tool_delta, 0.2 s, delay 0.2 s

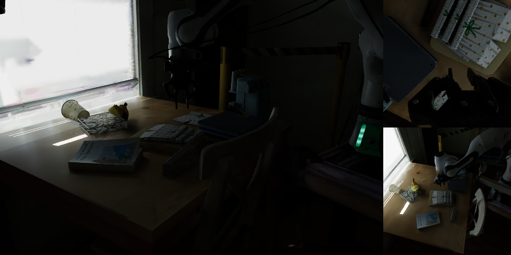R -37 331 1221, 2 100 -1, -100 2 -7, 38. Camera 449, 0 33 95, 100 0 0

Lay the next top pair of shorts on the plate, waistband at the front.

R566509505498499528501
